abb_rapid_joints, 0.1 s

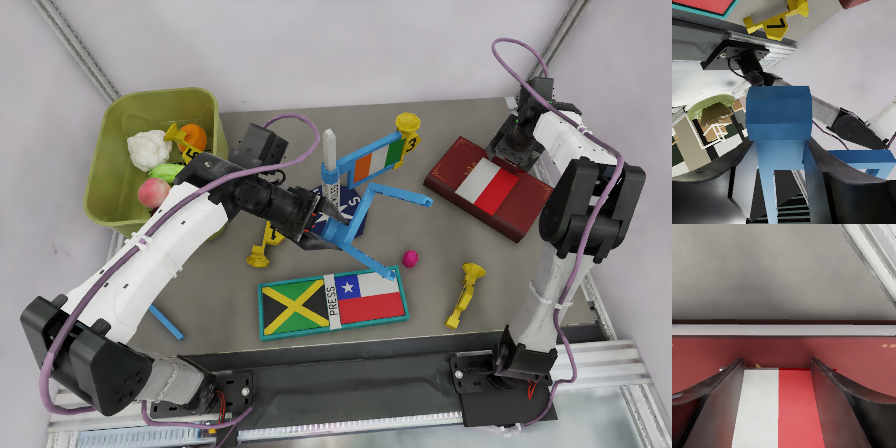R joints -13 127 106 -44 13 28, 488 -438 69, 35 -30 -89, -69 -72 -2, 60. L joints -32 90 84 -60 40 -88, 225 11 262, -7 -71 -70, 76 -50 43, 38. Camera -33 32 816, 45 -3 -89, -7 -100 -1
T_ROB_R: MoveAbsJ [-12.8,126.6,105.8,-43.8,12.8,28.2], vmax, fine, tool0;
T_ROB_R: g_MoveTo 59.8;
T_ROB_L: MoveAbsJ [-31.7,89.8,84.3,-60.1,39.6,-87.8], vmax, fine, tool0;
T_ROB_L: g_MoveTo 38.0;

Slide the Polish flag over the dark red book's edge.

T_ROB_R: MoveAbsJ [-11.3,123.4,101.3,-45.2,13.1,29.8], vmax, fine, tool0;
T_ROB_L: g_MoveTo 0.0;
